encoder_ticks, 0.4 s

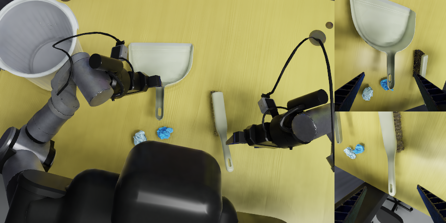R joints -25 -72 28 -112 -98 76 -68, 252 -213 140, -11 48 -87, 13 -86 -49, 103. L joints -25 32 -15 -119 49 94 30, 362 99 143, 27 -38 -89, 24 -86 44, 103. Camera 80 -23 1300, 19 4 -98, 19 -98 0
1762,1227,2364,774,937,2916,1275,103,1760,2412,1880,689,2602,3116,2387,103

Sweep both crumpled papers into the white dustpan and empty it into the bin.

1758,1253,2385,784,964,2911,1280,55,1764,2396,1853,717,2572,3086,2395,61
